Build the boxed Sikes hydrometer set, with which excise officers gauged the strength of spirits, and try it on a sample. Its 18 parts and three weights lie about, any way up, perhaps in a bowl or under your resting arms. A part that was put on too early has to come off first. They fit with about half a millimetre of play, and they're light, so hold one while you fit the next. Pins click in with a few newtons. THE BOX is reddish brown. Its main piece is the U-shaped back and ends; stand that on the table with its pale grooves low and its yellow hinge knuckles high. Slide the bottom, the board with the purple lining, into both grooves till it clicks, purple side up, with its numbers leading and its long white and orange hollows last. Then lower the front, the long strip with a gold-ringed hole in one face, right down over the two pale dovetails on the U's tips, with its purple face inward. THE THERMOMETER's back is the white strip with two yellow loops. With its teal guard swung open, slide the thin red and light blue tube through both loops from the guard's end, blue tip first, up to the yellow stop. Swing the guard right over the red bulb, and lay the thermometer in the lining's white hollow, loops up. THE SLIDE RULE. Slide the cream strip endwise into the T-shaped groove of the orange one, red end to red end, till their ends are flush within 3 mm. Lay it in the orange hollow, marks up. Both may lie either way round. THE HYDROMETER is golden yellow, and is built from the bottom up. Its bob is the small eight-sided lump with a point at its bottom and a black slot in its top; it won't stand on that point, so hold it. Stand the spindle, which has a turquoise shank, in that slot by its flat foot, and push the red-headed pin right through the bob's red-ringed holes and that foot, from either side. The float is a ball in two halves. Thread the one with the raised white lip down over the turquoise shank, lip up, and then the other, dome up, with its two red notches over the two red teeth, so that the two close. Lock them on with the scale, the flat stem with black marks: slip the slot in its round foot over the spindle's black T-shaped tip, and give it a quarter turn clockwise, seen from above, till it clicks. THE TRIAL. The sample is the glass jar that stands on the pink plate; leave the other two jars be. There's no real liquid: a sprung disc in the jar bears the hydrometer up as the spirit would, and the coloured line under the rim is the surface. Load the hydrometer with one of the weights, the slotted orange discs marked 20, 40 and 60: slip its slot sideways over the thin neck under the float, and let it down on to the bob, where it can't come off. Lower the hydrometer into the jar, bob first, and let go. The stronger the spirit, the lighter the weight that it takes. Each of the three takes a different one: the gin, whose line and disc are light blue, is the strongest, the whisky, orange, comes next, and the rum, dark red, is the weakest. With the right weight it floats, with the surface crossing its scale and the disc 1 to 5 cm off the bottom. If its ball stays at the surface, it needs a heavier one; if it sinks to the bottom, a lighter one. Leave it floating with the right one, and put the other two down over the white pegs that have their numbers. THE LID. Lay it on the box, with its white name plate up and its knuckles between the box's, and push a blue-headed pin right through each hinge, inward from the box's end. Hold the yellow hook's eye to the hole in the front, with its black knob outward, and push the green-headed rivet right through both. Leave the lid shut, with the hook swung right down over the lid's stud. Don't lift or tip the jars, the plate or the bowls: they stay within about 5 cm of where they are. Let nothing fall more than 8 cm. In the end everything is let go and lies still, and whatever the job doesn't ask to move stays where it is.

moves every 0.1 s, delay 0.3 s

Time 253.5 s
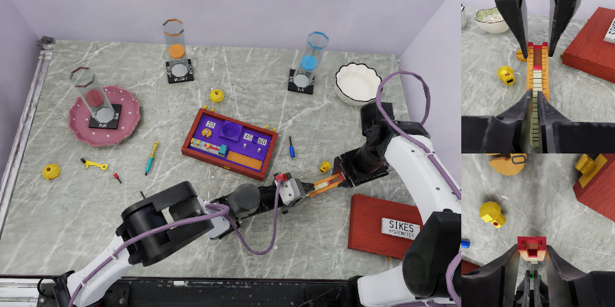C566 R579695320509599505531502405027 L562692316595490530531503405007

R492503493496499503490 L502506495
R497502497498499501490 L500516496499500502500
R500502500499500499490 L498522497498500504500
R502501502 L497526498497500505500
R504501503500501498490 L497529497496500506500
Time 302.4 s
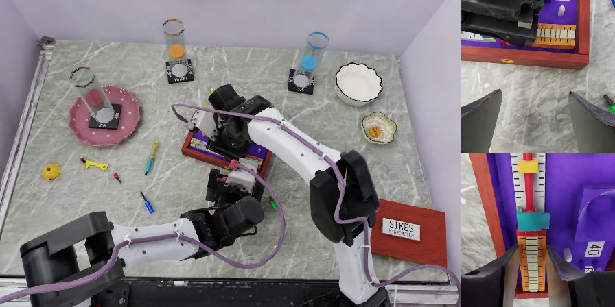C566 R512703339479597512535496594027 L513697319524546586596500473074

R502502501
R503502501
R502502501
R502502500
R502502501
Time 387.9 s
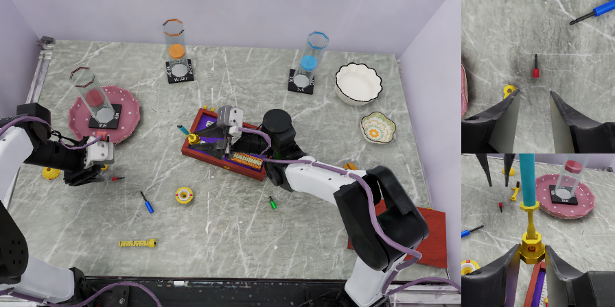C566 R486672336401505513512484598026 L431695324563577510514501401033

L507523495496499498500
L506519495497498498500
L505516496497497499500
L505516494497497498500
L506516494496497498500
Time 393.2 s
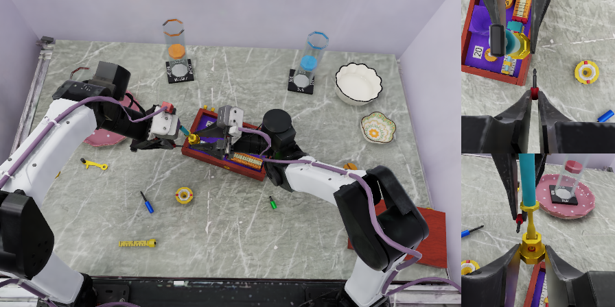C566 R486672336401505513512484598026 L475674333579561496488509401008

L505492513506500498492
L504495509504500499492
L503499504
hold
hold
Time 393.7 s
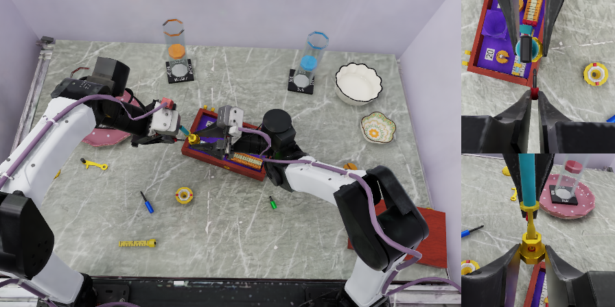C566 R486672336401505513512484598026 L476671337580560500489515402008

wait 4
L500500499500501501492
L501499500
L502499499501502502492
L502501498
L502502496
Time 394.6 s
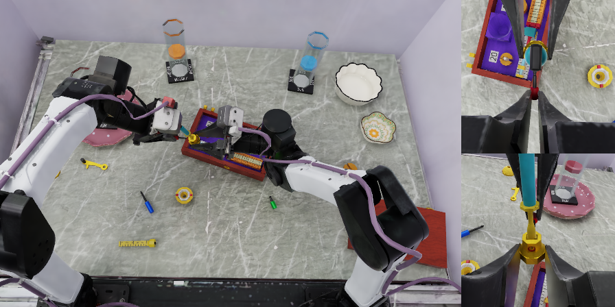C566 R486672336401505513512484598026 L477671338580560501489516402008

L502502496
L502502497
L501502497
L501502497
L501502497
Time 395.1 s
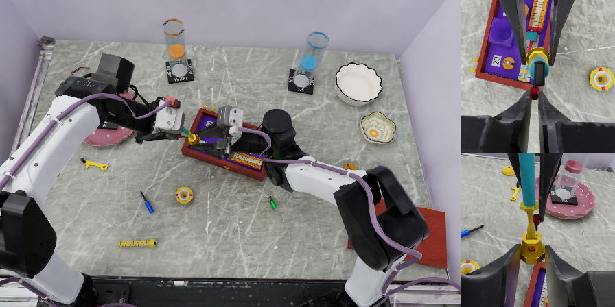C566 R486672336401505513512484598026 L478670338580560500488517402008

L501502497
L503502497
L506501496
L505500497
L505499497
L505498497
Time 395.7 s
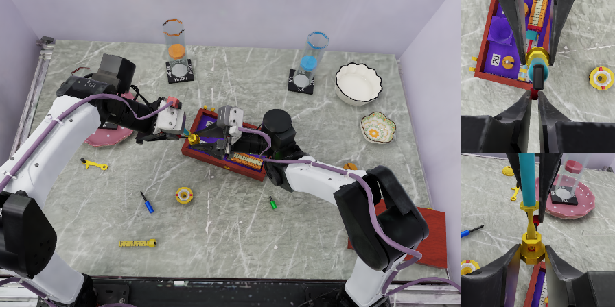C566 R486672336401505513512484598026 L479671338579561500488516402008

L505498498
L505498498
L505498498
L505497498
L504497498
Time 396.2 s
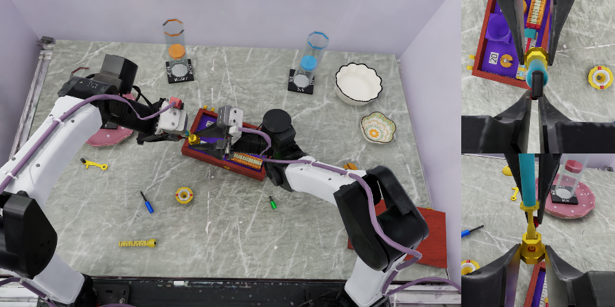C566 R486672336401505513512484598026 L479671337578562500488516402008

L504497498
L504498497
L504498498
L500498498
L497499499
L497499499
L495500499500501499492
L494501499
L494500499
L494500499
L494500499
L494500499
L494501499
L494500500
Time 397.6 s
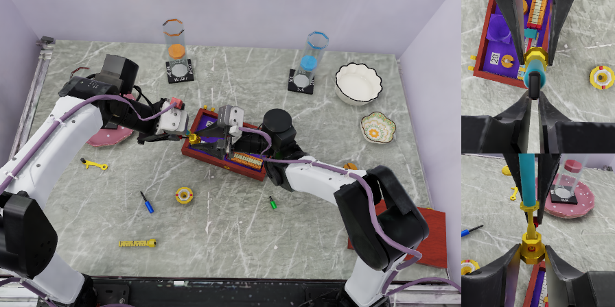C566 R486672336401505513512484598026 L479671338578562501487517402008

L498500499
L502499499
R502500501 L503500499
hold
hold
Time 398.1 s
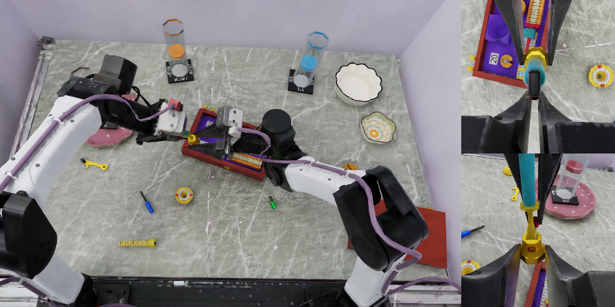C566 R485672335401505512512484598026 L478671337579562500486517402008

R501500501
R501500501
R501500501
hold
hold
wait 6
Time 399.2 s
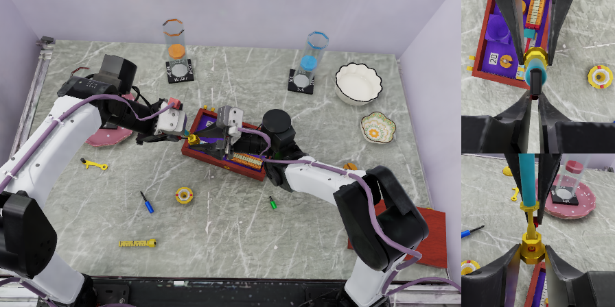C566 R486672336401505513512484598026 L479671337579562500487516402008

hold
L497500499
L494500500500499501492
L494500500
L492500500
L491499500
L491499500
L491499499
L492499499
L492499499
L495499498
L498499497
L499498497
L497498498
L497498500
L497499500
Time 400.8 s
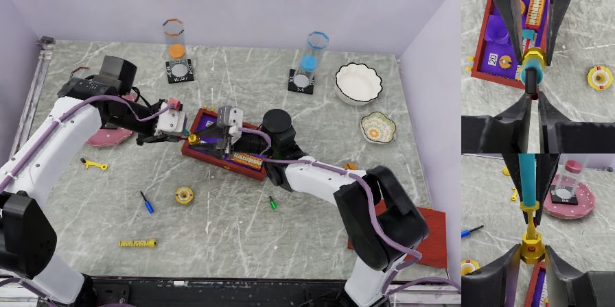C566 R486672336401505513512484598026 L479671337579561500487516402008

L497499500
L497499500
L497499500
L497499501
L497499501
L497499501
L498500501
L498500501
hold
L498500501
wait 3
L499501502
hold
L499501502
hold
hold
L497501501503500500492
L495501501506500499492
L495501502513499498492
L496501503519499497492
L497501506521499497492
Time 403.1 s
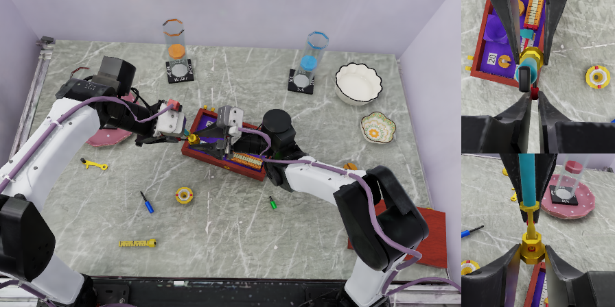C566 R486672336401504513512484598026 L478671336579561500487517402008

L498499512521499497492
L502499514516499498492
L504501512511500499492
L504501510507500499492
L503503507504500500492
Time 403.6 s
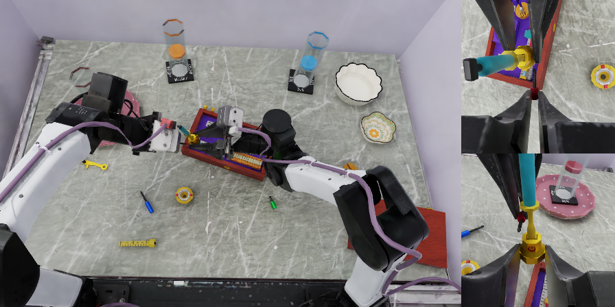C566 R486672336401504513512484598026 L477670334581557511489534407008

L501504504
L501505503
L501505502
L501505502
L501505502
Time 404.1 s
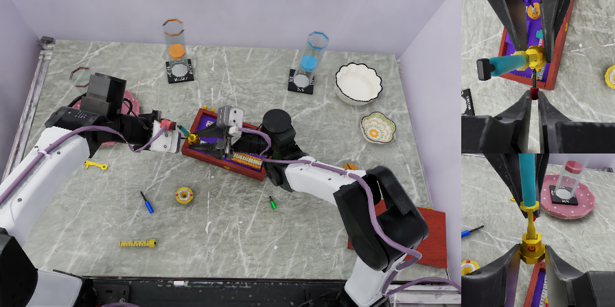C566 R486672336401504513512484598026 L477670336581556514490538408008

L501504501
L501502501
L501502500
L501502499
L501502499
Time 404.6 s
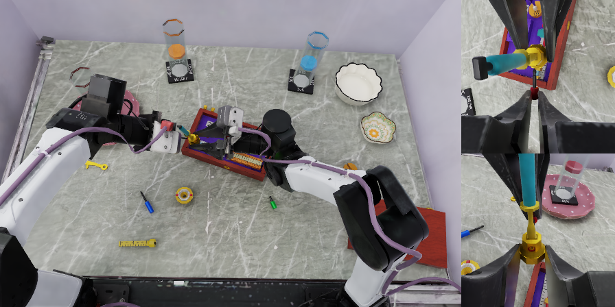C566 R486672336401504513512484598026 L477670337581556515490540409008

L501502499
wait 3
L502501499499499499492
L504500499499499498492
L506500499499499497492
L507497499500499496492
L506496500501499497492
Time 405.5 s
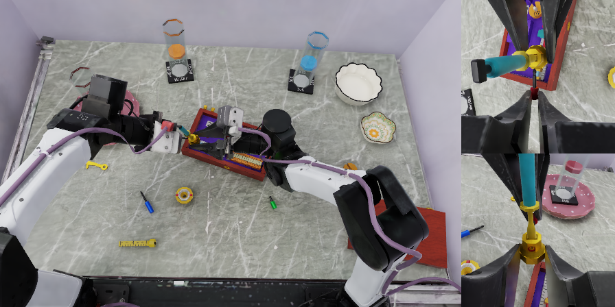C566 R486672336401505513512484598026 L478671336581556515490539408008

L505494500501500497492
L505493500502500498492
L504492499502501498492
L504492499503501498492
L504492499503502498492
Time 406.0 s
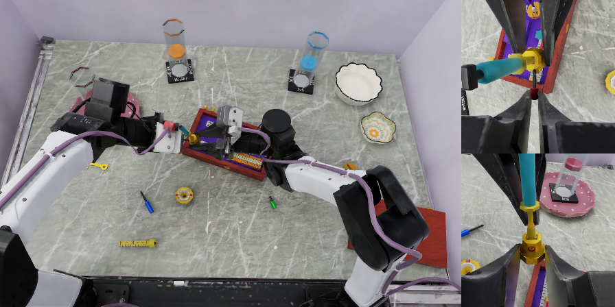C566 R486672336401505513512485598026 L479672336582555516493537407008

L504492499503502498492
L504493499502502498492
L504493499502502498492
L504494499502502498492
L504495499501502498492
